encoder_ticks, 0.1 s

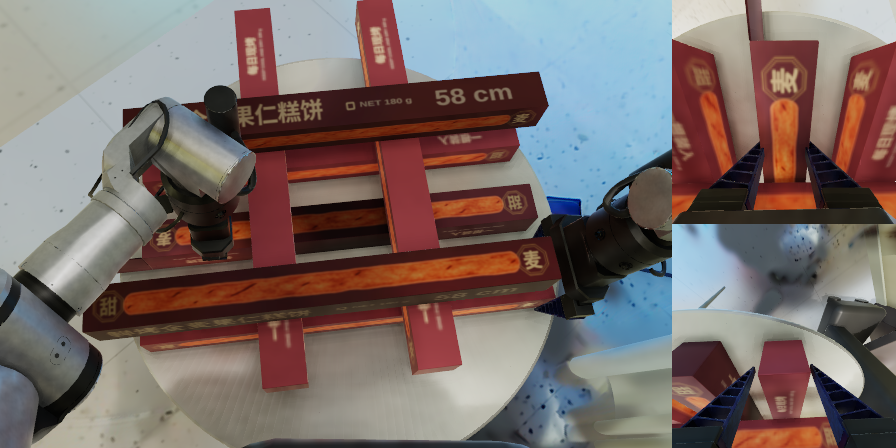R joints -40 -54 32 -63 -81 77 -3, 382 -321 43, -3 24 -97, -99 -11 0, 80. L joints -62 25 -45 -54 51 85 -42, 453 153 43, -1 11 -99, 99 12 0, 52. Camera 146 -4 901, 36 -2 -93, -1 -100 2
1590,1439,2410,1329,1128,2928,2010,80,1344,2338,1535,1435,2629,3017,1575,52

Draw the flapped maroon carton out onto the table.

1590,1446,2413,1339,1131,2922,2005,69,1344,2338,1535,1435,2629,3017,1575,47
